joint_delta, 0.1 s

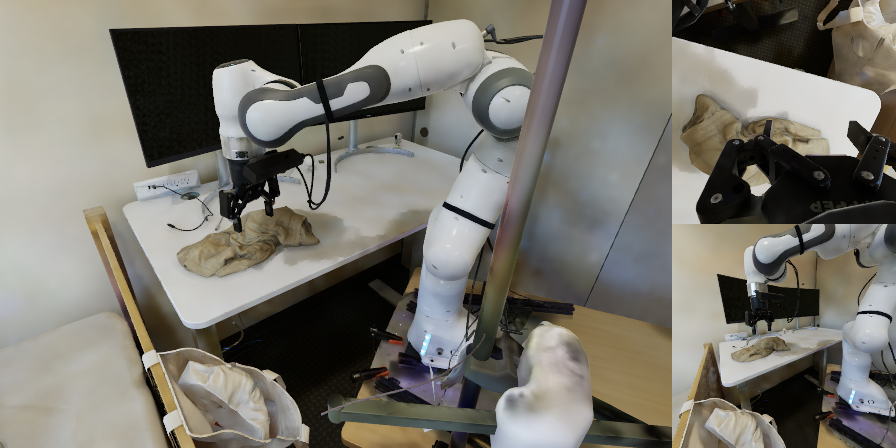R joints 6 -21 12 -127 5 107 33, 423 158 171, -2 0 -100, 26 97 0, 88. Camera -54 761 609, 35 -79 -51, -91 -41 0

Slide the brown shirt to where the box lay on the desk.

R449498457480482521513500
